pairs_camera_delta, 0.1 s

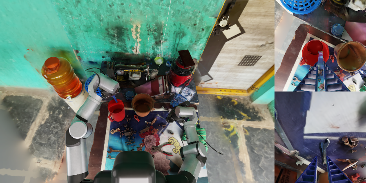R 241 214 1343, -23 32 92, -58 71 -39, 21. L -164 25 1115, -1 21 98, 91 -40 10, 13. Camera 1310, -1 -50 -87

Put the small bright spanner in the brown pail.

R: position x=-3 y=+3 z=+2 rotation rx=-1.2 ry=-0.8 rz=-2.9 grip=-1 | L: position x=+0 y=+0 z=+0 grip=-13
